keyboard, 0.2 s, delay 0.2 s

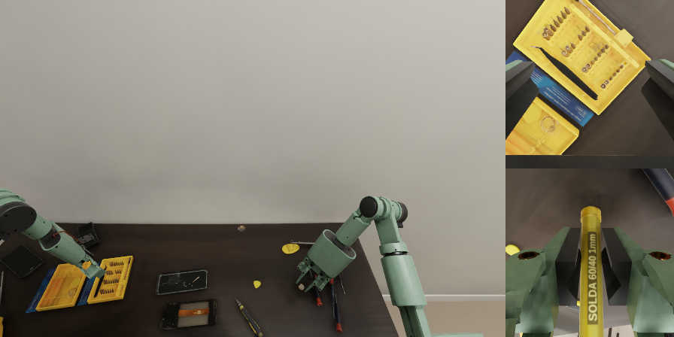R 164 728 375, -37 92 -8, 70 22 -68, 14. L -468 673 398, 13 98 16, 77 1 -64, 67. Base. Camera 793, 0 61 80, 100 -1 0

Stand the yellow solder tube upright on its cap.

R> d1 f2 s1 k9 e6 j5 x2 L> z2
